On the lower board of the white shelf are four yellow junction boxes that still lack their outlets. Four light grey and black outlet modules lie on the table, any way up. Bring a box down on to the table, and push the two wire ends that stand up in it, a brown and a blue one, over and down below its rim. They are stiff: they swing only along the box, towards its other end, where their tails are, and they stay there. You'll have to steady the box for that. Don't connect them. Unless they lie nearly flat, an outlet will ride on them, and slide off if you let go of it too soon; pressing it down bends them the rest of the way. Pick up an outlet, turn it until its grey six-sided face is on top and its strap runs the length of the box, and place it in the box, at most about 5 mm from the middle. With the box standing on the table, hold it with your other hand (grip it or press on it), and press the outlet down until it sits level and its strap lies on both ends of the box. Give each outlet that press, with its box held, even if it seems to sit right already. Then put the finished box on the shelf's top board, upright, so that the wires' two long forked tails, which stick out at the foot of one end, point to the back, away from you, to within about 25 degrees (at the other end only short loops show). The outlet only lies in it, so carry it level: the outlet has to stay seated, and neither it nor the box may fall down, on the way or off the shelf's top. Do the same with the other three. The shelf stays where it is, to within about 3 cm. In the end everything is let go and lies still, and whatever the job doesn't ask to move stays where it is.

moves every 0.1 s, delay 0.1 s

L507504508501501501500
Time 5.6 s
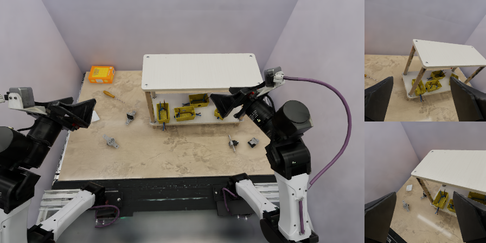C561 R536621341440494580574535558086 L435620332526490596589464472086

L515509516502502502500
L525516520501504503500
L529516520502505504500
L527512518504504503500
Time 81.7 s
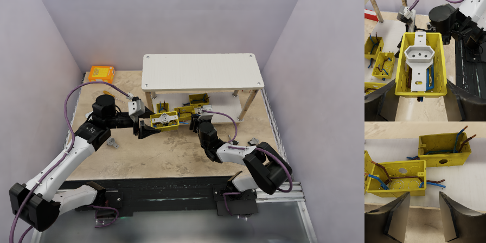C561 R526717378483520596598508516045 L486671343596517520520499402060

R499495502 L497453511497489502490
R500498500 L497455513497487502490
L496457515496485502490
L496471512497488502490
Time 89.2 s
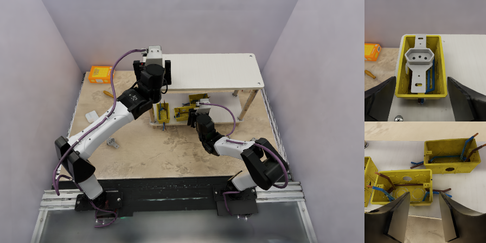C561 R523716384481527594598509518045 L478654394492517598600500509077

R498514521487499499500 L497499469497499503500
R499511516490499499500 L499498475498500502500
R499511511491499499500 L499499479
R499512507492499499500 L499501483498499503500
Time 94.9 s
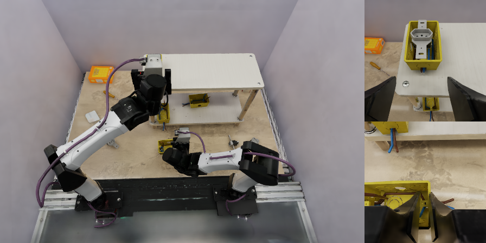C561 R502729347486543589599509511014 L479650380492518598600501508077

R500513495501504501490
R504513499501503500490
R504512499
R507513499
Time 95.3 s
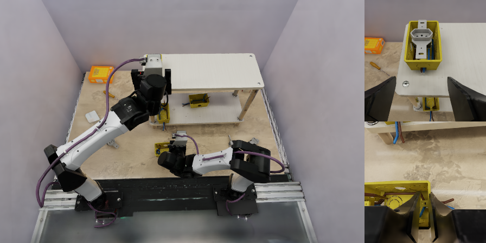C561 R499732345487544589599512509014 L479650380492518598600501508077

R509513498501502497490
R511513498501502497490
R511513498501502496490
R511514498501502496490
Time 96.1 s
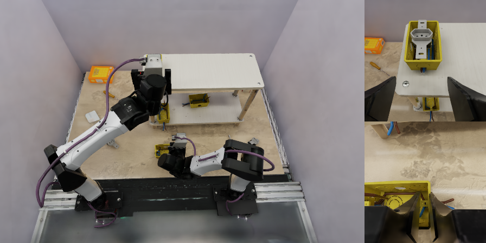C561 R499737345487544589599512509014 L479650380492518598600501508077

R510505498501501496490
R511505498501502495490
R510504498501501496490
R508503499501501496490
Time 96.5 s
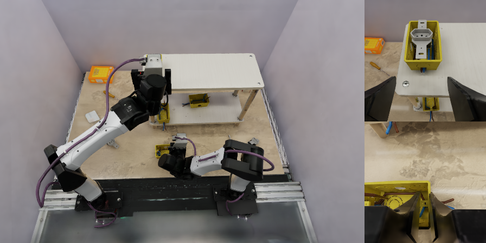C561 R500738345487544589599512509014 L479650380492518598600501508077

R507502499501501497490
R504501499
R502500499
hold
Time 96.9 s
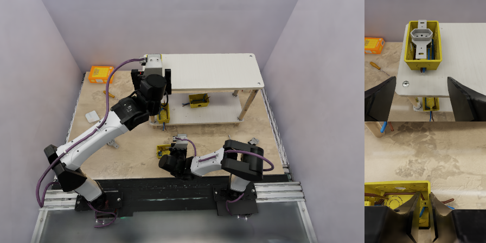C561 R501738345489543589599510508014 L479650380492518598600501508077

hold
hold
hold
hold
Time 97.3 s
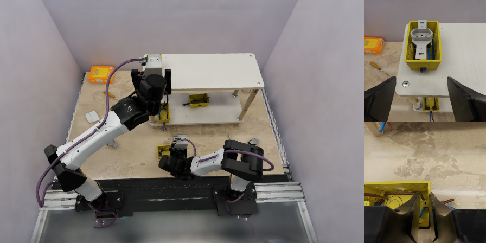C561 R502738344489543590599509508014 L479650380492518598600501508077

R500500500500500500540 L498501492500499501460
R500500500500500500540 L495501484500498501460
R500500500500500500540 L493502473501498500460
R499500500500500500528 L491500465502497499460
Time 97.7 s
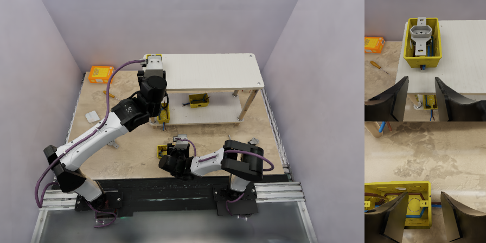C561 R502738345490543590599509507052 L480651378493518598600502507037

R503491496499500497524 L490503462502497497465
R507482492498500495516 L491505464503496495483
R501475490497496498500 L492516469502496495500
R489467492497493504500 L494523473502496495500
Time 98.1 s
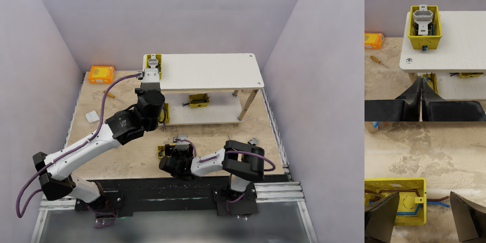C561 R504738343491545589600505508077 L479653366494517598600499506000

R485470494497486506500 L494529478501496496500
R483478493496479506500 L494530480501497496500
R486485491495473504500 L493531483501497496500
R492490491496470503500 L493532484501496497500
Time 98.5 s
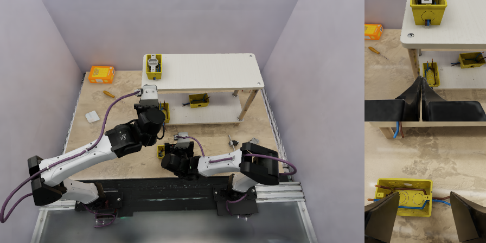C561 R502730341480545587598510517077 L478663358495518598600498506000

R494493493497469503500 L494533486501496497500
R493493493498468504500 L494534487501496497500
R491493492499467505500 L494536487501496497500
R490492491500467505500 L493535487502496497500
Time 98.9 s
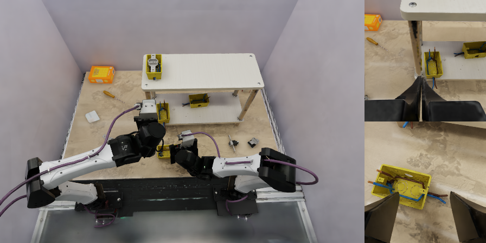C561 R505729340461548579592512537077 L476675353495519598600498506000

R489491490501466506500 L494534487502496497500
R489490490503466506500 L494534488502497497500
R489490489504466507500 L494534489502497497500
R489489488505466507500 L493535489502497497500
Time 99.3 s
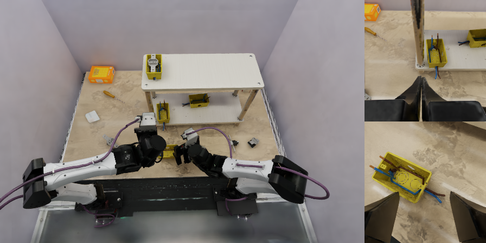C561 R508730339444549567581515556077 L475688349495520598600498506000

R489489487506465508500 L494535489502497497500
R490490487506465508500 L494535489502496498500
R490490487507465509500 L494535489502496498500
R490488487508464510500 L494536490502497498500
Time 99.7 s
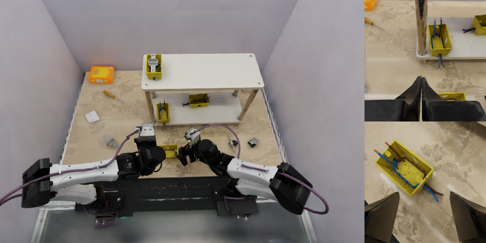C561 R510732339430548553567517572077 L473700345495521598600497505000

R490486487510464511500 L494540490502497498500
R490486488511464511500 L495541491501498499500
R490486489513464511500 L495540492
R490485490514464511500 L494538494501498500500
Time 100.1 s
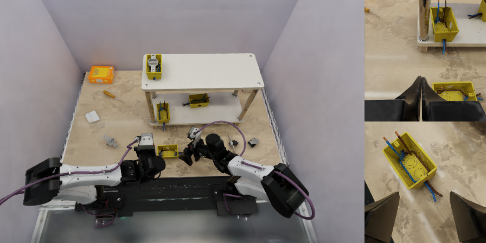C561 R511733338418544537549519585077 L472713341496522597600496505000

R490483491514470511500 L494527496501497501500
R490483493515471512500 L495523498501498502500
R489482497515473512500 L496520499501498502500
R491484498514476512500 L495519499501498504500
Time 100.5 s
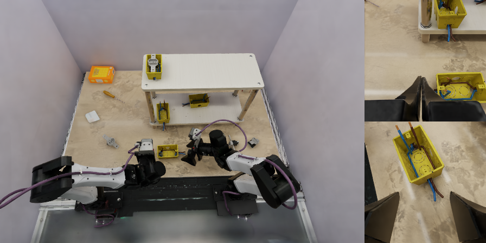C561 R512735337411540521530518594077 L471722340496524597600497505000

R491485504515476512500 L495519502500499504500
R489482507518476514500 L497514504
R488482508517477513500 L497512505
R489483506516480512500 L498510505500499503500
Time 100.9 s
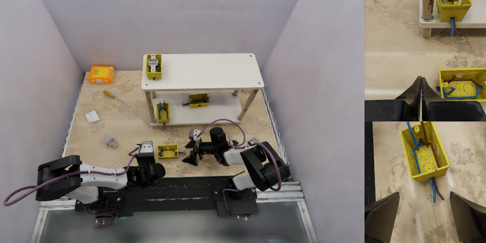C561 R512738338407536509516516597077 L470727340496524597600497505000

R490483504515482512500 L497509506500499504500
R491486504513484511500 L495508505500499505500
R492488504511485510500 L494509505501499505500
R493488505511486510500 L493509505501498506500
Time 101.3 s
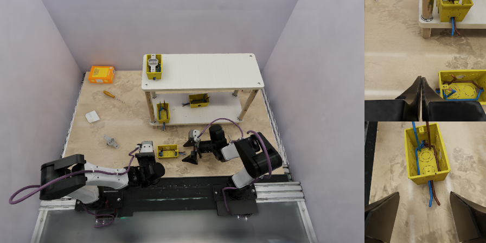C561 R511740339405532502505511599077 L470728341496523597600496505000

R493485505510488510500 L494508504500498505500
R494485502509490509500 L495506503500498505500
R495483501508491509500 L495504502500499505500
R495482501507492508500 L495504502500499505500
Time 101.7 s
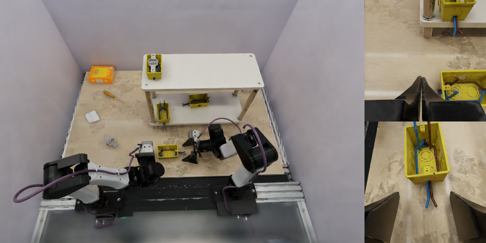C561 R511741339405531498501508600077 L470729341496522597600497505000

R495483501506492508500 L495504502500499505500
R495484501506492508500 L494505502500499505500
R496485501505493507500 L494505501500499505500
R497489498503494506500 L495504501500499504500
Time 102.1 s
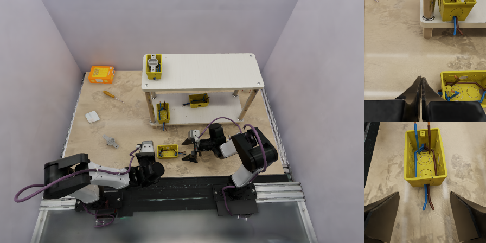C561 R510739341404528497498504600077 L470730342495522597600499505000

R498493495501495504500 L498501500
R498496495500497502500
R499499497
hold
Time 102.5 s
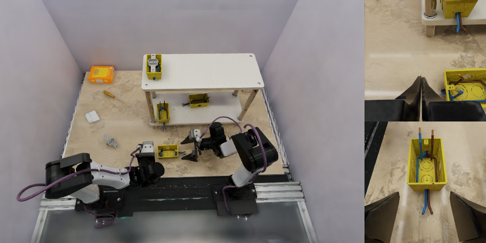C561 R509737340403524493493501600077 L469731342495523597600501505000

hold
hold
R493501505500502500508
R486501508501503501508
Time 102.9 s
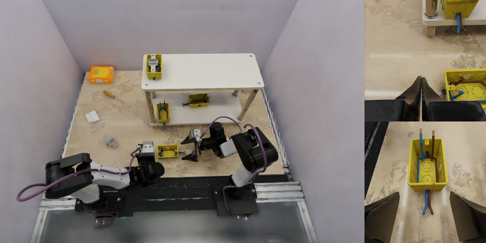C561 R509736340403523493493501600078 L469730342494522597600501506000

R480503508501503502506
R477504506500502502500
R482501507500503502500 L502499500
R485500508500503501500 L502499501
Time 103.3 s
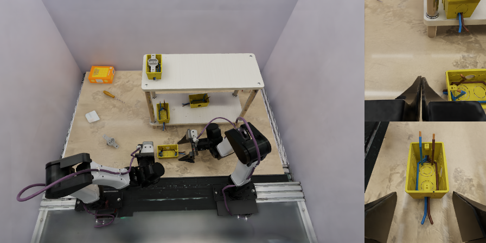C561 R505738340403522491492502600084 L468731342493522597600503506000

R486501508501504501500 L502499501
R486504505500503501500 L502499501
R489505503499503500500 L502498501
R492505503 L502498501
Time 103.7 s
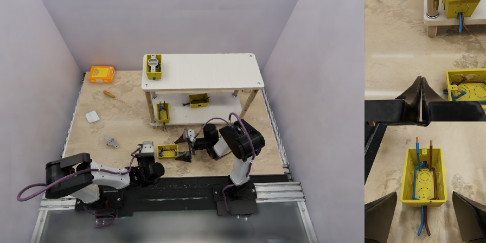C561 R501739341402520491491501600084 L468731342493522597600503506000

R493504503500503500500 L502499501
R493507502500502500500 L502499500
R493509500 L502499500
R494507501500501500500 L502499500
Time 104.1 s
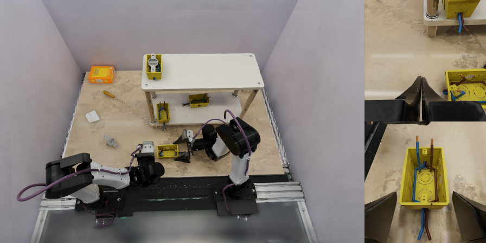C561 R500741340402519491491502600084 L468730342493522597600502506000

R495503502
R496501503
R496501502
R497501501
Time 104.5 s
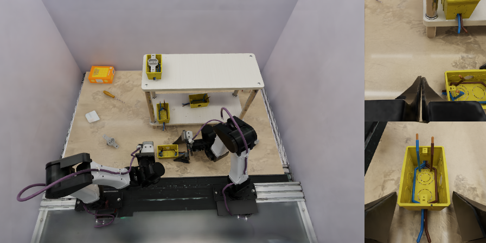C561 R500742341402519491491501600084 L469730342493522597600502506000

R497502501
R498502500
R498502501
R499502501
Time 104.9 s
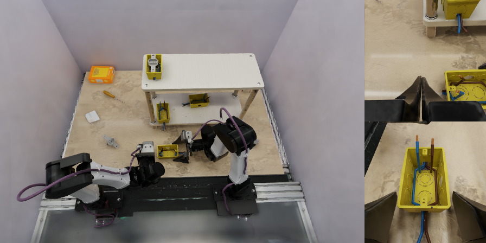C561 R499742340402519491491501600084 L469730342493522597600502506000

hold
hold
hold
hold
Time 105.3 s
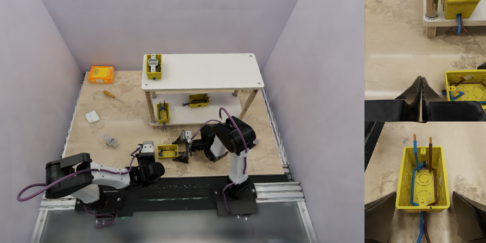C561 R499742341402519492493502600084 L469730342493522597600502506000

hold
R500499499500500500460
R500500499500500500460
R500500499500500500460
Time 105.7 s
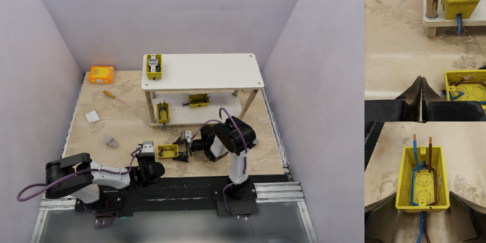C561 R499742341402519492493502600067 L469730342493522597600502506000

R501500500500500500460
R501500500500500500460
R501500500500500500460
hold
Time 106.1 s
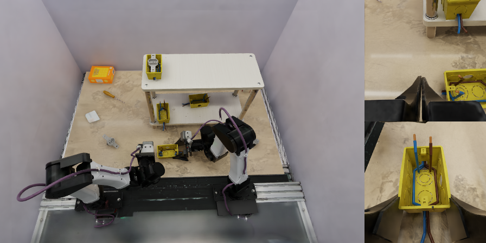C561 R499742341402519492493502600060 L469730342493522597600502506000

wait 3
L505501503500498500500
L510502506500497500500
L515503508500496501500
L514505509500496502500
L513504507500496503500
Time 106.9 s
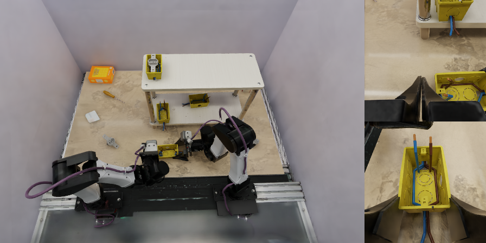C561 R499742341402519492493502600060 L474730343493522597600500507000

L512502505500497503500
L513501504500497503500
L513501502501498503500
L514505501499499504500
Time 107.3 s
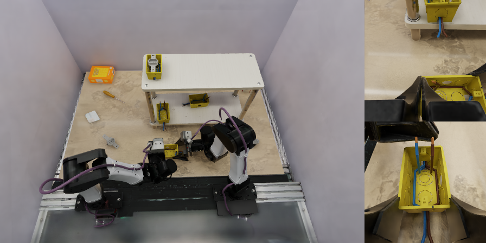C561 R499742341402519492493502600060 L480731345492523597600499509000

L515508500498499504500
L512513497492500503500
L509517494486501502500
L504520492480502499500
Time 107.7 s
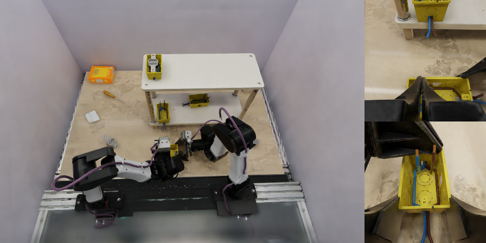C561 R499742341402519492493502600060 L485732347490525596599501510000

L503523492474503496500
L501522492471504493500
L499519492470504491500
L500513491470504489500
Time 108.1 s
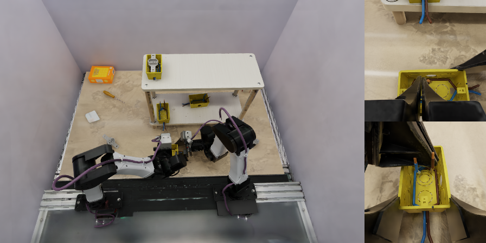C561 R499742341402519492493502600060 L487737346493544590600498509000

L502508490471505488500
L504508490471505488500
L504509489471505487500
L509509491475505486500
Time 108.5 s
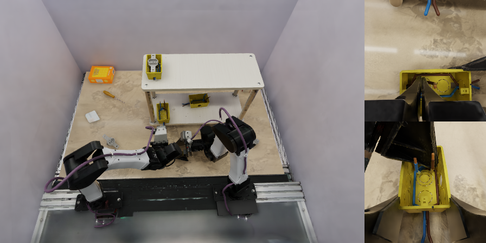C561 R499742341402519492493502600060 L486740346499565576599490510000

L514508493479506485500
L518508493483505486500
L520507494487505486500
L524510495490504488500
